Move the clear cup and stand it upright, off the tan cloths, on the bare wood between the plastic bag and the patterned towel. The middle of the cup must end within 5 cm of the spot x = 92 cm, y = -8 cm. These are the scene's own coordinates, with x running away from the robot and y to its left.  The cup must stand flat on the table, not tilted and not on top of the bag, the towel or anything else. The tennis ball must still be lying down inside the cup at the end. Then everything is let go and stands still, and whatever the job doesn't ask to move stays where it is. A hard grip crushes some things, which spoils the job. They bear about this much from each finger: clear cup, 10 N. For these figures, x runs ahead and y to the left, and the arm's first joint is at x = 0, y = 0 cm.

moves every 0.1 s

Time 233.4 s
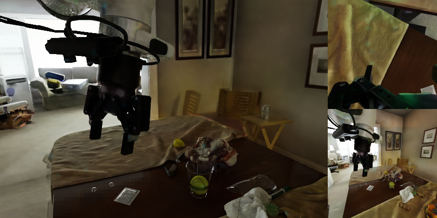C516 R472544336484597485422497562088e385442289

R504505510497494499500
R509510520493489498500
R514516531489482497500
R520519539486478496500
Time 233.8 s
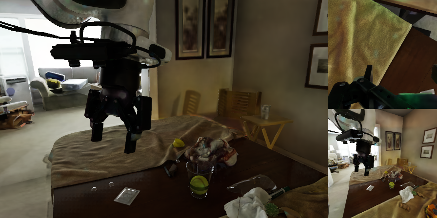C516 R473547340488597477416502554088e388442292

R519515532489483497500
R521516533489482498500
R524516533488481497500
R521511526491485497500
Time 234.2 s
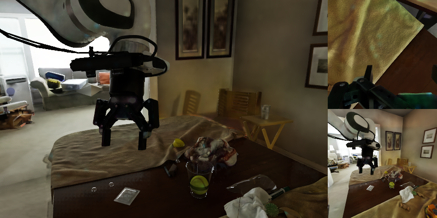C516 R476552350496594465408510537088e396442301

R522513531490483497500
R523514534488481497500
R520510528491484498500
R521514533490483498500
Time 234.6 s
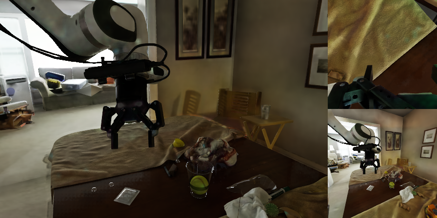C516 R480556358505590456403515521088e403443310

R523515535488481498500
R521512528491484498500
R521514532489483498500
R523515534488481498500
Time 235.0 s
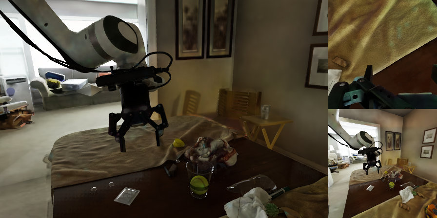C516 R485561366515585449402520503088e408446319

R520511528490484498500
R520514531489483498500
R522515534487481498500
R519510527489485498500
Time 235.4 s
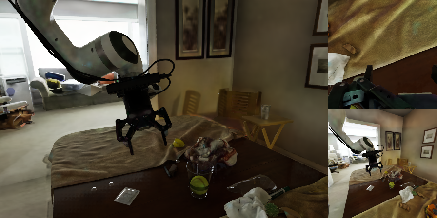C516 R489566374527579445404522484088e413450327

R519513531488484498500
R521514533487482498500
R518509526489485498500
R519512529487484498500
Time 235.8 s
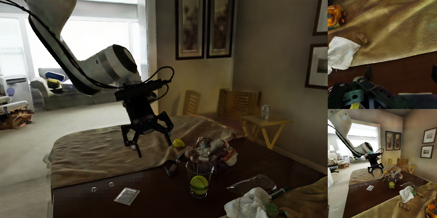C516 R494570383539573444409522466088e417455335

R522513532486482497500
R519510526488486498500
R519513530488484498500
R522515533486482497500
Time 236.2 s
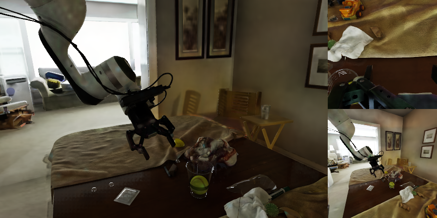C516 R498575390550566444416520449088e420460342

R519510527489486498500
R520513530488484497500
R523515532486482497500
R520510526488486497500
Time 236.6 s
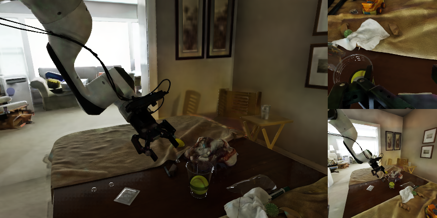C516 R503580398561559447427517434088e422466349

R521514529488484497500
R524515531487483496500
R522511526489486497500
R521513527489486497500
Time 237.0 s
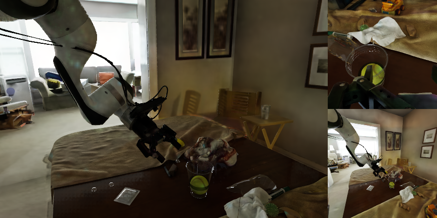C516 R507584405570552451438511422088e423472354

R520513526490486497500
R520512526491486497500
R518512523492488498500
R516510521493490499500
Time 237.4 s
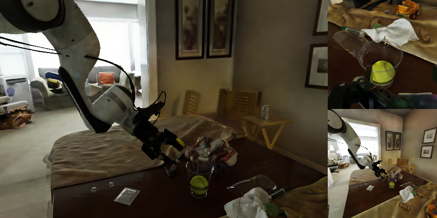C516 R511588410577546456448506415088e424477358

R514508519494491499500
R513506517496492499500
R512506516496492499500
R511506515496493499500
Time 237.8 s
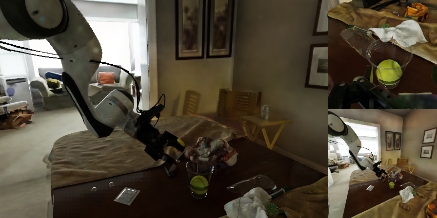C516 R514589413580543459453503412088e424480360

R511506514496493500500
R510505514497494500500
R508504512498495500500
R507502510498496500500
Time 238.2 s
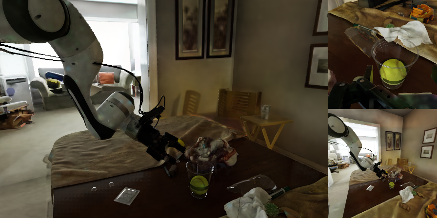C516 R515591415582542461457501410088e425481361

R506501508498497500500
R505501508
R505501507
R505501507
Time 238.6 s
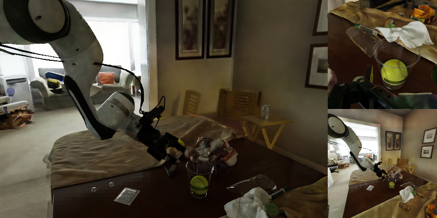C516 R515591416582542461458500409088e424482361

R504501506
R503501504
R501501502
hold
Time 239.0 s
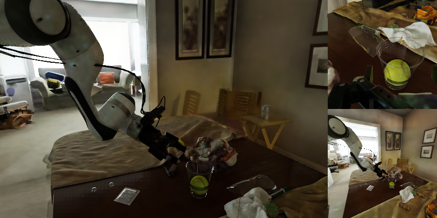C516 R516591417583541462459499409088e424483362

hold
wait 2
R500512497
R500525494
R505538490
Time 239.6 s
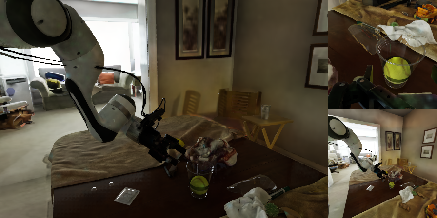C516 R516594416583542462459498409088e425485363

R509545488
R510538490
R516533490503501499500
R519527491503501499500
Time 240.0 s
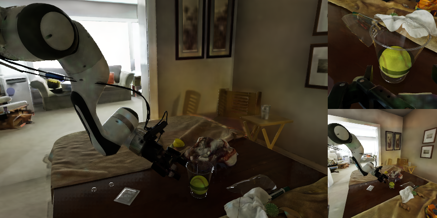C516 R519605413583541463460497408088e427491365

R519521492503501499500
R520517491503502499500
R518514492503502499500
R517511493503502500500
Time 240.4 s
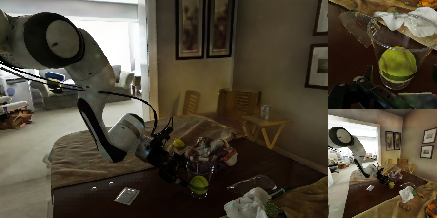C516 R525610410583540462460497408088e429495365

R512508495503501500500
R510506496503501500500
R509505496503501500500
R509505495503501500500
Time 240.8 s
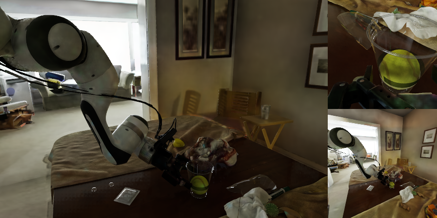C516 R528611409583540463460498408088e431496365

R509505495503502500500
R509505494503502500500
R509505495503501500500
R507505496
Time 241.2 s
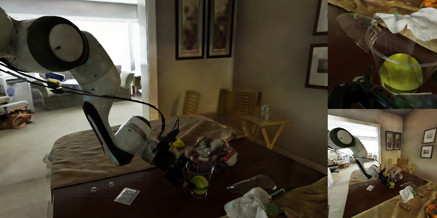C516 R530611408583540463460498408088e432497365

R504504497
R502504498
R501504498
R501504498
R501504498
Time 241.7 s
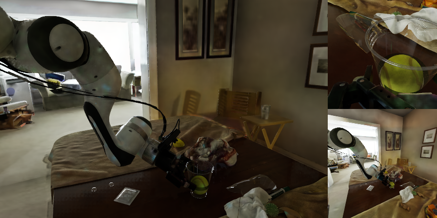C516 R531611408584541463460499408088e432497364

R501503498
R500503499
hold
R498501501
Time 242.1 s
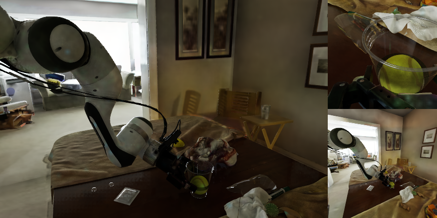C516 R532612407583541463459500409088e433497364

hold
hold
hold
hold
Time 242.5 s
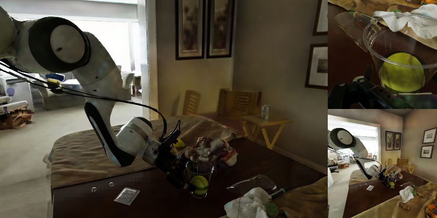C516 R531612408583542463459500409088e433497364

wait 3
R501499499499501500494
R501500499499501500494
R501499499
R501499498
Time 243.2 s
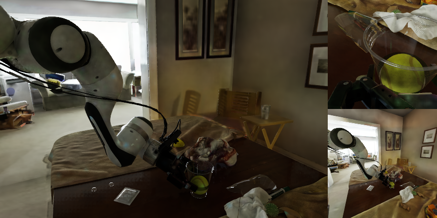C516 R532612408583542463459501409082e433497364

R500496498
R500493497
R500487498
R499481498
R499473497
R498466496
R496462495
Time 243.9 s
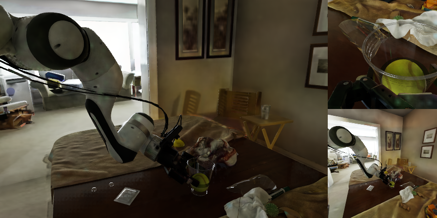C516 R533607409584541464459502409082e433495363

R494461492
R492466490
R491471489498501502500
R491480489497501502500
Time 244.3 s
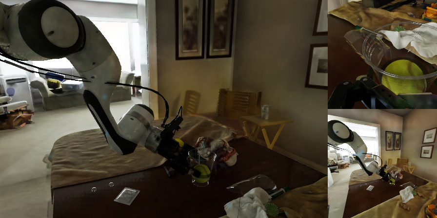C516 R534599410584541464460503408082e432490361

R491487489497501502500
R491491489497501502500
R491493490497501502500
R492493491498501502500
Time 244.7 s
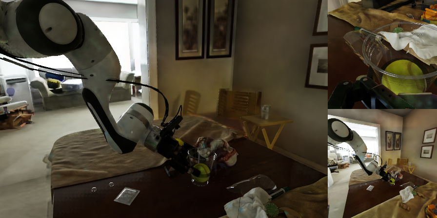C516 R533598409584541464460502408082e432488361

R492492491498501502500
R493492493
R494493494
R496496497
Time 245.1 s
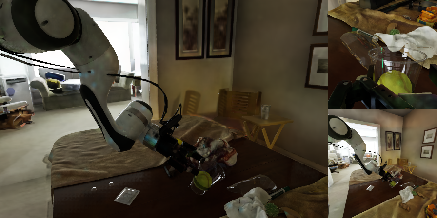C516 R532596407583541463459500409082e431486360

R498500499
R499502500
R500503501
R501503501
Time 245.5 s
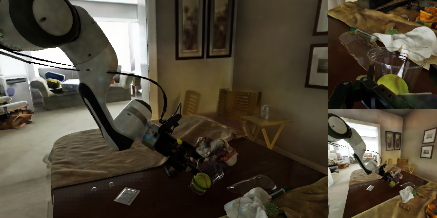C516 R531596407583542463459500409082e431485359

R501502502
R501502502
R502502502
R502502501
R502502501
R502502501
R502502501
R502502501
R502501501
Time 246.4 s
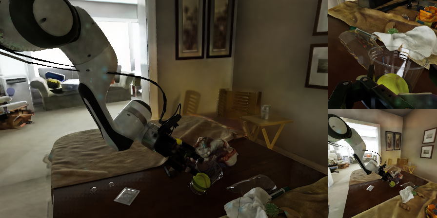C516 R531596407583542463459499409082e431485360

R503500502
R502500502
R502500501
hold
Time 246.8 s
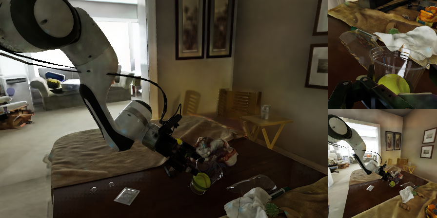C516 R532596407583542463459500409082e431486360

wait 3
R500503502
R500507504
R500512507
R499516508
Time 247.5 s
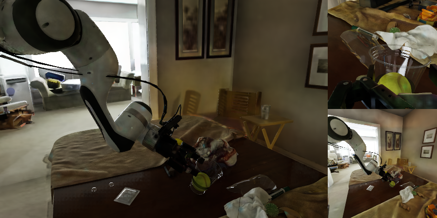C516 R532598408583542463459500409082e431487361

R499519509
R499520509
R498519508
R498517507
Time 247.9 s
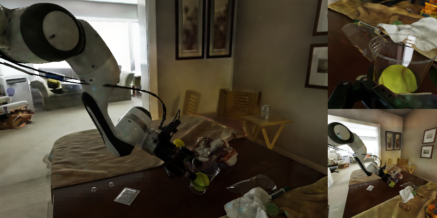C516 R531603410583542463460500409082e431492363

R498514506500501500506
R499512505500501500506
R499512503
R500512501
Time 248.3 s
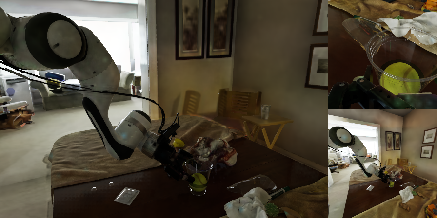C516 R530607412583541463459499409088e431495364

R500512500
R500511500
R500510500
R500509501
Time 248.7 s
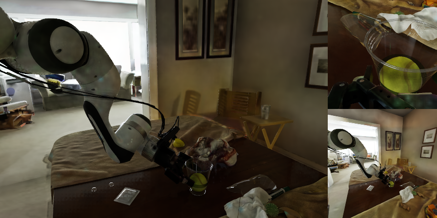C516 R530610411583541463459499409088e432498365

R500507501
R501506501
R501504501
R500502500
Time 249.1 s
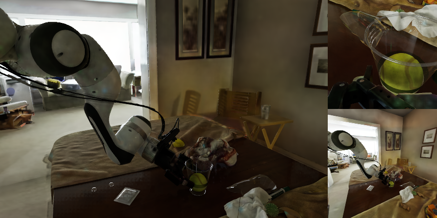C516 R530612412583541463459499409088e432499366

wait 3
R503501498
R505502496
R505502497
R505502497
R504502498501500500494
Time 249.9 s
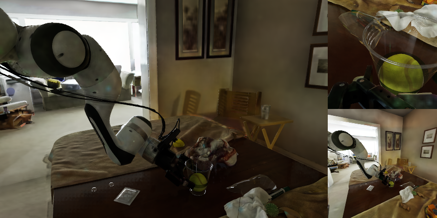C516 R531612411583541462458500409087e432499365

R503501499500500500494
R503501500
R503500500
R502496499
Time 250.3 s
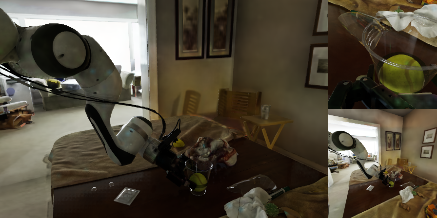C516 R531612411583541462458500409082e432500365

R502492499
R501487499
R500482499
R499473499
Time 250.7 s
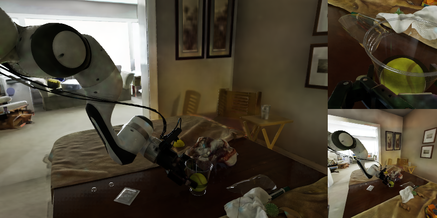C516 R532611411583541462458501409082e433499365

R498466499
R496462497
R494461494
R493466492
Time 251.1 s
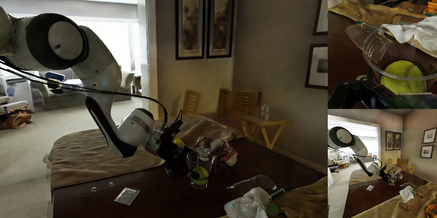C516 R534603413584540463458502409082e432495364

R492471491498499502500
R491479491498499503500
R491486491498499503500
R491490491498499503500
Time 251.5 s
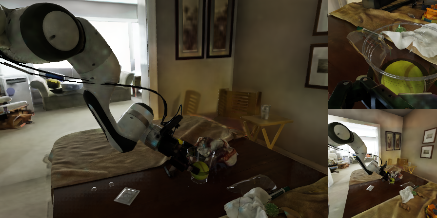C516 R534598412584540463458502409082e431491363

R492492492498499503500
R492493493498499502500
R493492494
R494492495
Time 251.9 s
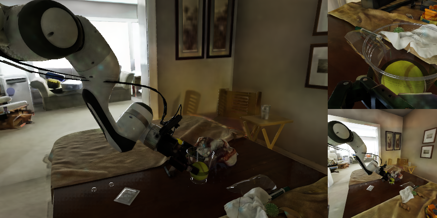C516 R533598411583540462459501409082e431490362

R495494497
R496497499
R497500501
R498503502
